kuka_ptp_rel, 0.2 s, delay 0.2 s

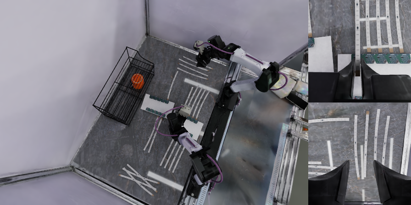R joints -25 68 52 -38 -15 -19, 278 -394 153, 63 1 -78, 0 -100 -1, 49. L joints -40 105 49 11 41 35, 247 -31 46, -3 -85 -53, -100 4 -1, 8. Camera 305 291 1142, 12 -28 -95, -91 -42 1

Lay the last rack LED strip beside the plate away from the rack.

R: PTP_REL {A1 0.00, A2 0.00, A3 0.00, A4 0.01, A5 -0.05, A6 0.00}
R: GRIP(49.6)
L: PTP_REL {A1 -0.02, A2 -0.13, A3 0.12, A4 -0.58, A5 -0.11, A6 0.05}
L: GRIP(0.0)
